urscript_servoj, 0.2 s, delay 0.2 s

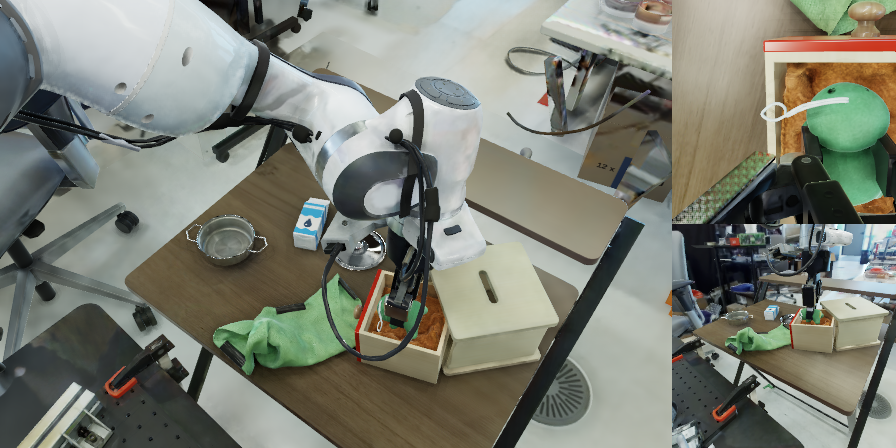R joints 27 40 -39 -104 26 127 42, 605 -97 108, -14 -4 -99, 90 41 -14, 31. Camera 224 -341 805, 47 46 -76, 70 -72 0
servoj([0.4671, 0.7062, -0.6788, -1.8145, 0.4499, 2.2240, 0.7307])
rq_move(165)

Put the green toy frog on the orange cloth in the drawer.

servoj([0.4588, 0.7492, -0.6735, -1.7727, 0.4493, 2.2376, 0.7385])
rq_move(255)
